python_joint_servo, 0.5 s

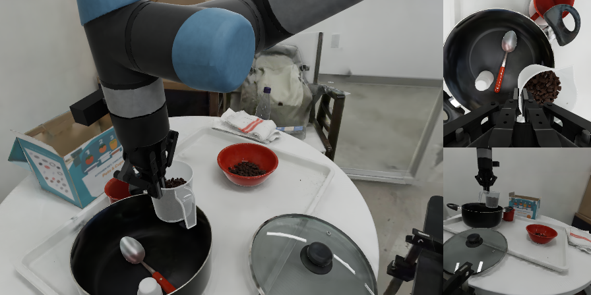R joints -178 -67 99 -123 -95 -4, 598 132 209, 1 -9 -100, 11 -99 9, 4. Camera 288 400 544, 47 -69 -55, -83 -56 0
arm.servo_j([-3.108, -1.163, 1.725, -2.143, -1.661, -0.077])
arm.gripper.move(0.004)

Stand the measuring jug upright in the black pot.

arm.servo_j([-3.082, -1.154, 1.715, -2.136, -1.664, -0.096])
arm.gripper.move(0.000)
